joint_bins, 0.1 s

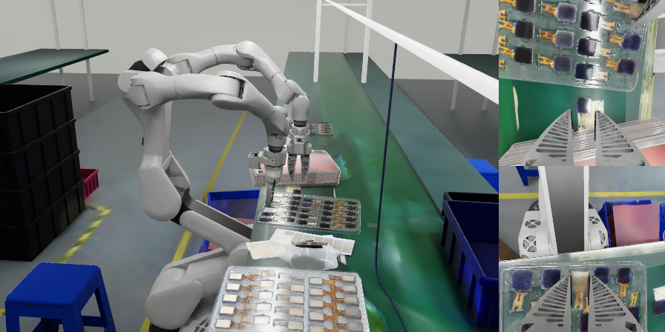R joints 19 -25 -127 -94 4 22 48, 427 -4 37, -8 18 -98, 12 98 17, 31. L joints -24 31 129 -90 -44 43 -52, 536 188 66, -1 5 -100, -100 0 1, 40. Camera 526 -1767 831, -9 93 -34, 99 10 0

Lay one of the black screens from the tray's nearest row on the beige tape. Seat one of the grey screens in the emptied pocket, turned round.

128 128 128 128 128 128 128 59 128 128 128 128 128 128 128 85
